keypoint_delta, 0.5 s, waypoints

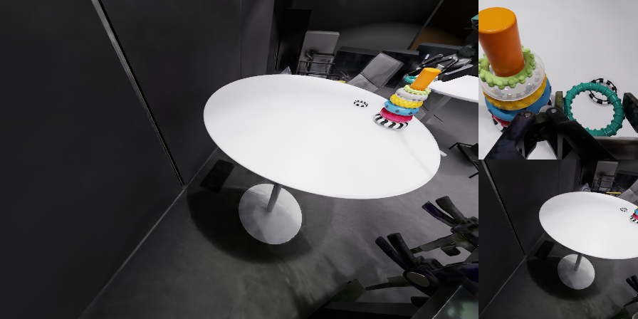R 668 190 608, -81 57 12, 13 -2 99, 64. Camera 328, 1 73 69, 100 -1 0

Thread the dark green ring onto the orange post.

R467394473510498487485501450
